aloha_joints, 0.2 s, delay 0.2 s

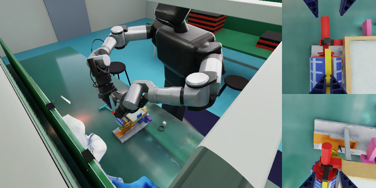R joints -87 -44 75 -69 -107 66 20, 453 -43 195, 0 32 -95, -94 -31 -11, 33. L joints -84 56 -80 -89 -76 -50 -60, 436 50 190, 9 -49 -87, -98 -22 2, 7. Camera 644 618 871, -39 -65 -65, -86 51 0
[-1.459, 0.982, -1.392, -1.556, -1.334, -0.870, -1.041, 0.07, -1.523, -0.769, 1.312, -1.205, -1.871, 1.155, 0.356, 0.32]

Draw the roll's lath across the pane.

[-1.478, 1.039, -1.425, -1.739, -1.428, -0.817, -1.204, 0.00, -1.517, -0.905, 1.410, -1.508, -1.625, 1.023, 0.381, 0.32]
